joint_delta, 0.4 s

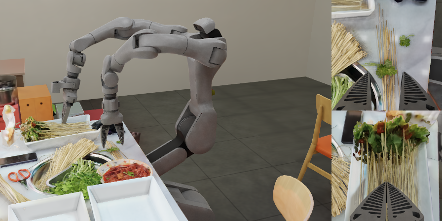R joints 23 -30 -132 -61 136 -54 -15, 407 -237 100, 26 6 -96, 18 -98 -1, 0. L joints -23 8 123 -92 -86 58 -20, 191 1 45, 0 0 -100, -100 -8 0, 84. Base. Camera 439 1677 831, -28 -90 -34, -96 30 0

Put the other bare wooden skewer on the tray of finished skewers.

R499501498502498501500500 L500500500500500499501501 B500500500
